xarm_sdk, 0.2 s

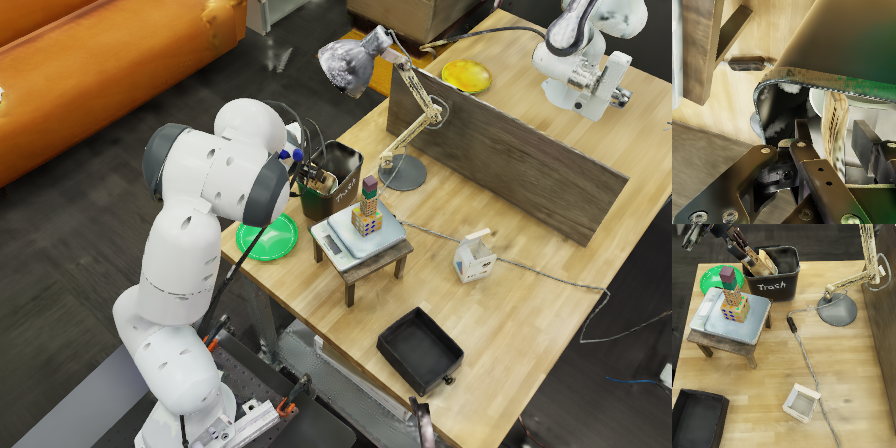R 604 171 180, 54 -26 -80, 1 95 -31, 34. Camera -133 -480 1295, 47 37 -80, 62 -78 0
arm.set_servo_cartesian([604.1, 171.4, 180.2, -158.9, 30.9, -169.3])
arm.set_gripper_position(334)

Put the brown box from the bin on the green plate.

arm.set_servo_cartesian([608.9, 173.2, 175.0, -159.0, 30.8, -169.3])
arm.set_gripper_position(103)
